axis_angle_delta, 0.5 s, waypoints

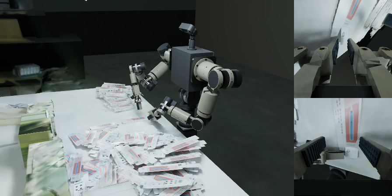R 349 -126 81, -8 39 -92, -7 -92 -38, 63. L 273 -85 27, -11 -88 -47, 39 -47 79, 17. Camera 944 1677 861, -32 -88 -34, -94 34 0

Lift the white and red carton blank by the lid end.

right position: 0.0 0.0 0.0; rotation: -0.52 0.78 0.35 0.1; gripper: 6.4
left position: 0.0 -1.7 -0.2; rotation: 0.25 0.97 -0.03 0.1; gripper: 1.8
